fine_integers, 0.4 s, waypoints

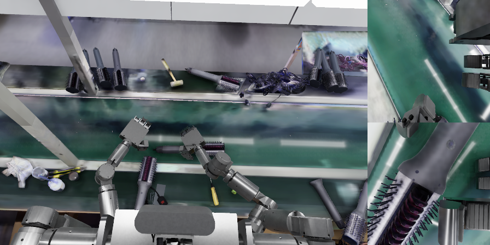R 501 -64 27, -7 -17 -98, -100 6 6, 110, tips -59 -33 151, -93 -156 147, -70 -178 144, -6 -90 63. L 500 206 132, -2 16 -99, 100 2 -2, 61, tips -57 77 133, -68 144 127, -47 172 130, -11 105 33. Camera -14 -9 1227, 48 -1 -87, 3 -100 2
50123,-6383,2699,20403,-21544,1138,10967,-5943,-3277,15102,-9319,-15562,14721,-7024,-17772,14426,-575,-8980,6303,49956,20575,13152,-21135,-21503,-1471,6128,-5742,7656,13300,-6819,14359,12718,-4723,17196,12996,-1089,10486,3311

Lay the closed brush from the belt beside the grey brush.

50112,-5983,2699,20349,-21564,1136,10972,-5935,-3351,15086,-9288,-15515,14720,-6977,-17699,14431,-565,-9003,6387,49916,20669,13216,-21196,-21439,-1599,6234,-5738,7715,13257,-6766,14243,12685,-4662,17069,12988,-1115,10488,3225
